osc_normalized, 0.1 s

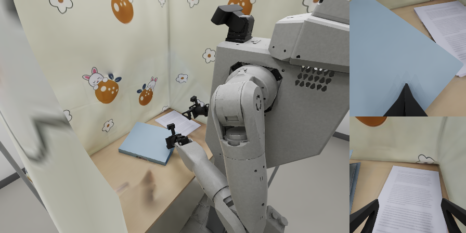R 444 -241 151, 93 0 -37, 0 -100 2, 88. L 413 0 70, 74 -37 -56, -45 -89 0, 0. Camera -117 661 830, 49 -66 -56, -80 -60 0

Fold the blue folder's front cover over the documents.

[0.000, 0.000, 0.000, 0.000, 0.000, 0.000, -0.99, 0.004, -0.012, -0.037, 0.000, 0.000, 0.000, 1.00]
